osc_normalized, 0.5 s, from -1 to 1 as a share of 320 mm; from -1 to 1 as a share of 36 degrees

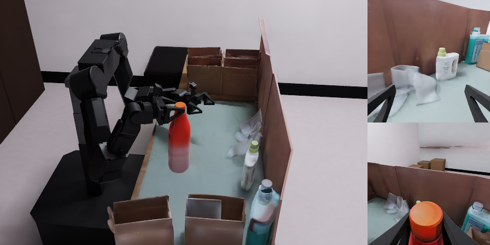R 404 -380 450, 91 40 -6, 40 -91 -1, 39. L 485 85 170, 82 -57 3, -57 -82 0, 99. Camera 542 -1551 1193, -9 82 -56, 99 10 0

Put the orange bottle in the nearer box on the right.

[-0.212, -0.396, 0.000, 0.007, 0.007, -0.115, 1.00, 0.000, 0.000, 0.000, -0.001, -0.005, 0.002, -1.00]
